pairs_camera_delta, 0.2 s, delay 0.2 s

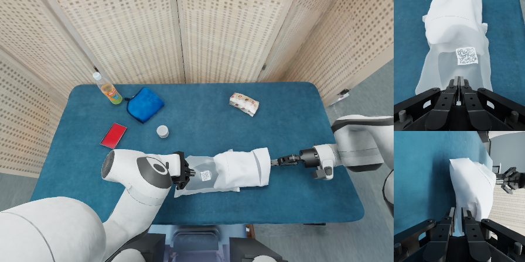R 326 136 699, -91 21 35, -40 -33 -86, 10. L -23 167 648, 59 26 76, 8 92 -38, 1. Camera 756, -1 -40 -92

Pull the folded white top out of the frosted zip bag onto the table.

R: position x=+87 y=+4 z=+5 rotation rx=-1.0 ry=+0.3 rz=-0.7 grip=-9 | L: position x=-7 y=+7 z=+6 rotation rx=-0.6 ry=-1.0 rz=+0.3 grip=-1
